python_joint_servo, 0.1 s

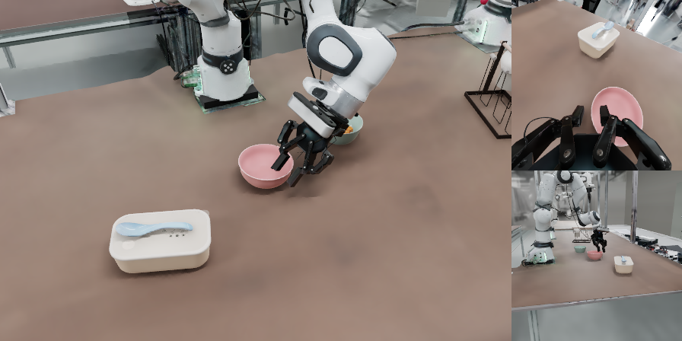R joints 13 17 2 -135 -51 129 124, 465 -7 61, 2 -60 -80, -92 -32 21, 34. Camera 1192 -369 791, -69 28 -66, 37 93 0
arm.servo_j([0.221, 0.293, 0.037, -2.364, -0.894, 2.260, 2.168])
arm.gripper.move(0.034)

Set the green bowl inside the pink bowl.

arm.servo_j([0.227, 0.205, 0.060, -2.351, -0.761, 2.195, 2.091])
arm.gripper.move(0.035)
